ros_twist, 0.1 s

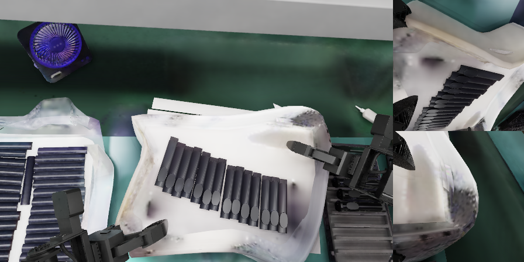R 367 -174 109, 54 38 -75, -6 -87 -48, 92. L 185 209 124, 39 -64 -66, -4 -73 68, 92. Camera 143 203 822, 35 -14 -93, -4 -99 13

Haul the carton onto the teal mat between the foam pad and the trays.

right_twist: {linear: {x: -0.007, y: 0.008, z: 0.005}, angular: {x: -0.01, y: -0.01, z: 0.08}}
right_gripper: {position: 0.092}
left_twist: {linear: {x: -0.026, y: -0.007, z: 0.001}, angular: {x: 0.04, y: 0.00, z: 0.06}}
left_gripper: {position: 0.092}
